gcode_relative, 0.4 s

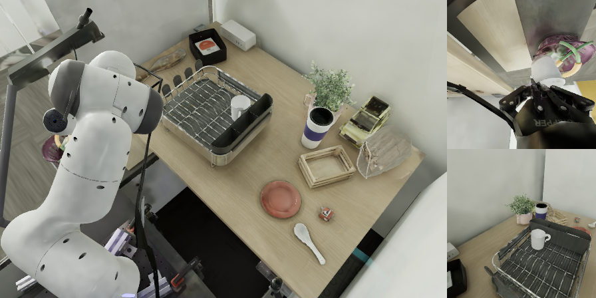R 253 585 219, 26 55 -79, -93 36 -6, 6. Camera 134 -315 1168, 38 37 -85, 70 -72 0

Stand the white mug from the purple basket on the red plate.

G91 G1 X0.0 Y-0.6 Z-0.3 A0.0 B0.0 C0.0 S0.3
